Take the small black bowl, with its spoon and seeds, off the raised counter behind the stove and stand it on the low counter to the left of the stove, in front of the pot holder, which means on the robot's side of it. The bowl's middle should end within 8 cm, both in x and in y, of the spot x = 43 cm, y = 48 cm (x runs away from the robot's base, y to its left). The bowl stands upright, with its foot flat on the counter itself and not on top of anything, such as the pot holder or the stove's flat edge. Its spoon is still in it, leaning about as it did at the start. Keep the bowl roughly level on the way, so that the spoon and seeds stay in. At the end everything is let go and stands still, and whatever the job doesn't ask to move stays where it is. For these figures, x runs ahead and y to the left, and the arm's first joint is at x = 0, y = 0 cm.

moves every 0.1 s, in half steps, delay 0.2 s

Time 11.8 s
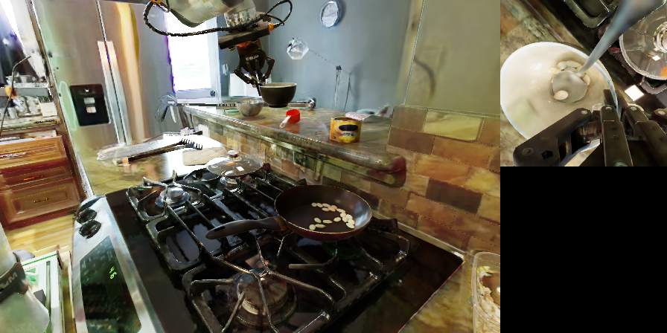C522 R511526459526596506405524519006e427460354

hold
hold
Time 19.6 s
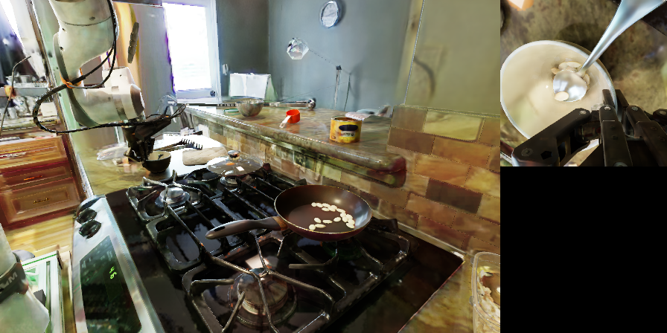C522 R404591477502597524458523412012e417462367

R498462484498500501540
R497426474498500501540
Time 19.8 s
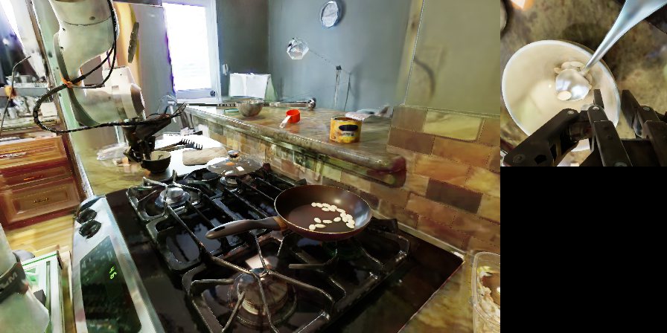C522 R404590477502597525458523412033e417462367

R498392463498500501540
R506372446497498497537
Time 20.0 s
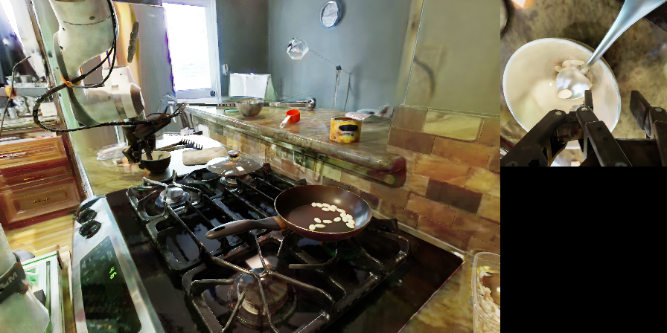C522 R404589478501597525457523413046e417461366

R508406442494498493529
R512450440493498490520
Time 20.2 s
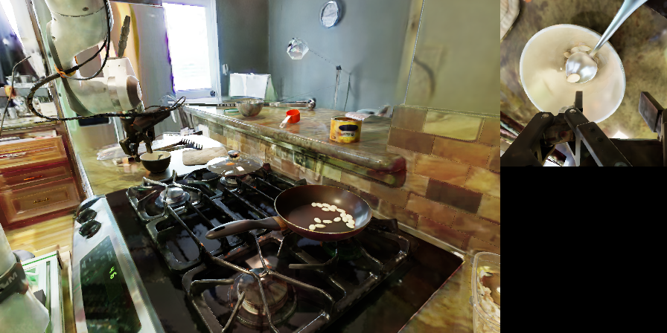C522 R403581479499596527456524413063e415459363

R510488447491498490511
R508508454490498494500
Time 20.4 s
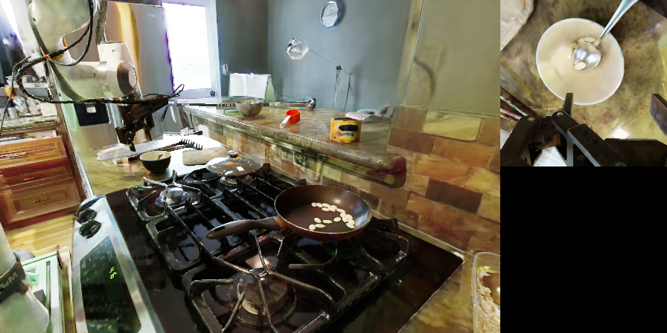C522 R403572478499596528456525414080e410455357

R508514462491498498500
R508512469492500500500
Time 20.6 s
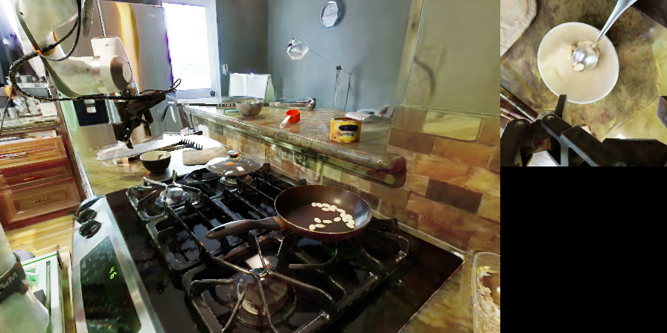C522 R403570476502596527457525413088e406453355

R506506476
R502500485
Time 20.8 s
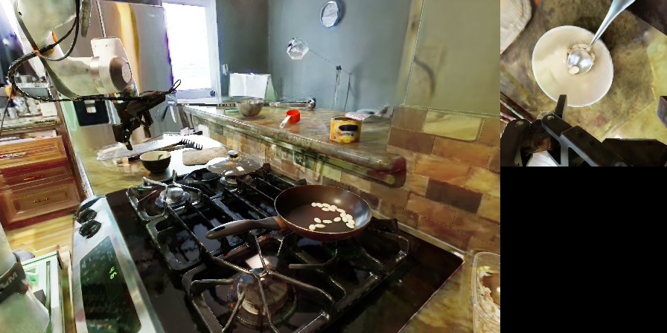C522 R403571474502597526457524413088e406453355

R500496492
R498496499
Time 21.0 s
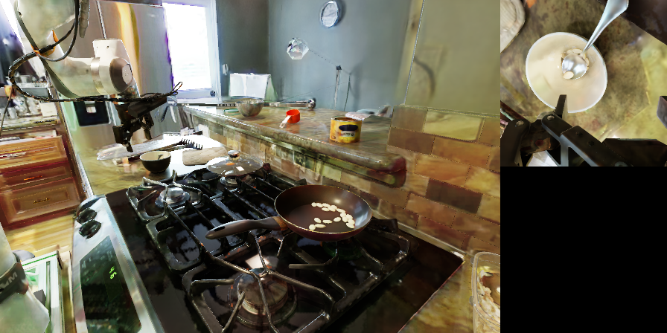C522 R404572472501597524457522413088e406453354

R500496500
hold
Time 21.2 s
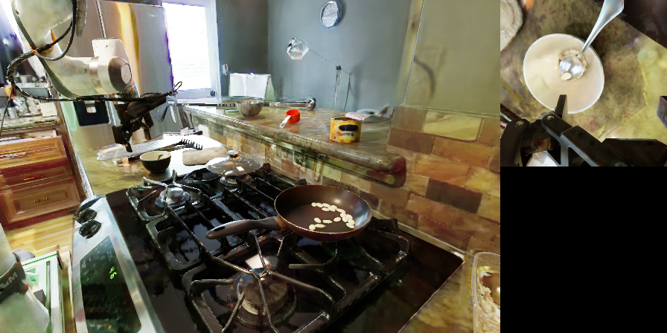C522 R404572472502597523457522412088e405452354

hold
hold
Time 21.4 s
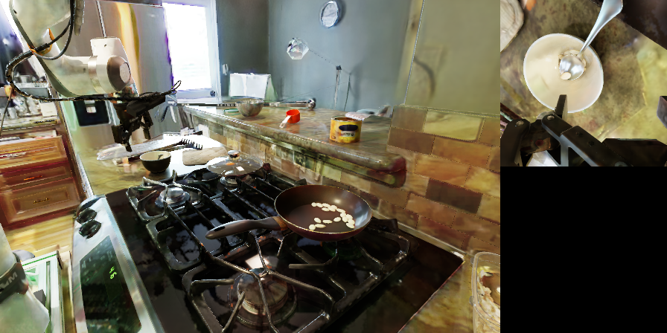C522 R404571471503597523457522412088e404452353

hold
hold
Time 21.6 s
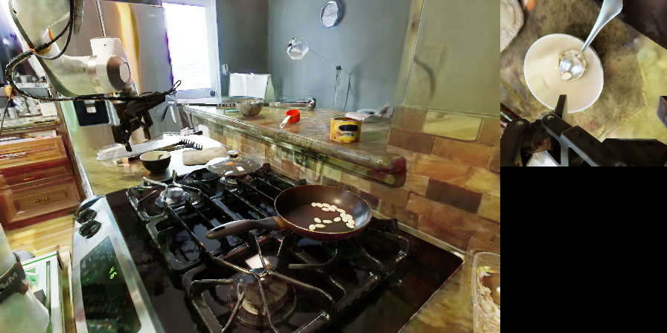C522 R404571471503597524457522412088e404452353

hold
hold
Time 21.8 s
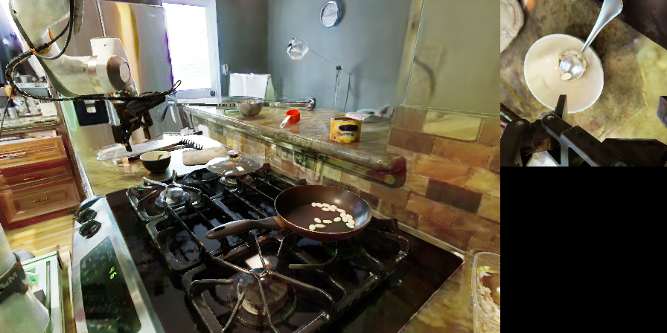C522 R404571471503597523457522412088e404452353

hold
hold
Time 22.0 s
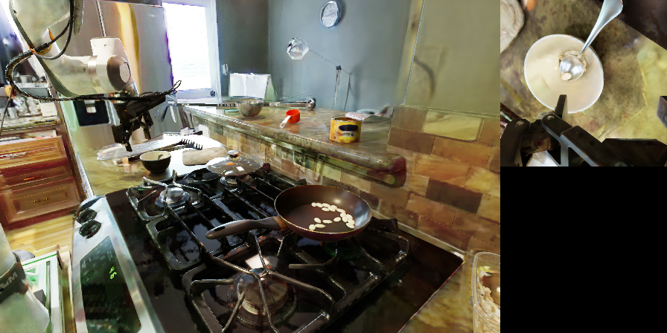C522 R404571471503597523457522412088e404452353

hold
hold
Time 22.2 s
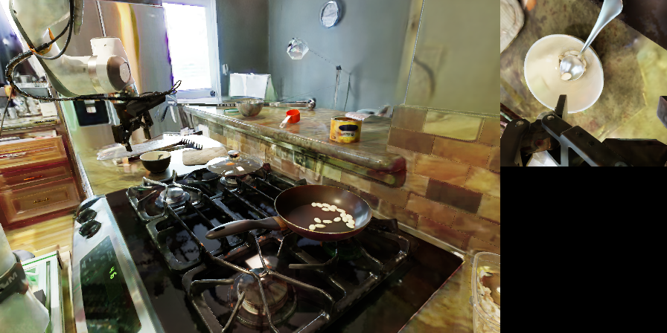C522 R404571471503597523457522412088e404452353

hold
hold
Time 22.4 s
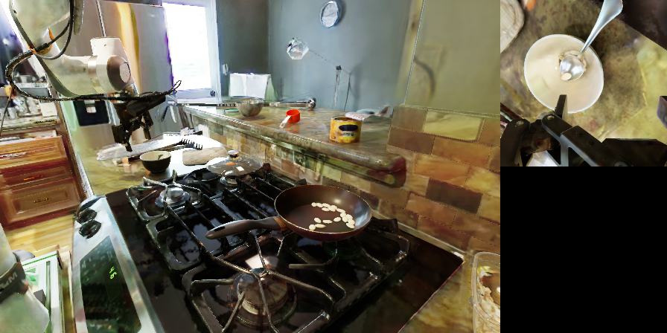C522 R404571471503597523457522412088e404452353

hold
hold
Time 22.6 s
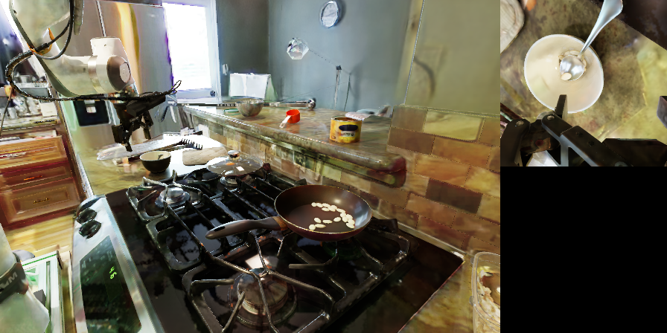C522 R404571471503597523457522412088e404452353

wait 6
R499498504
R499498504
done
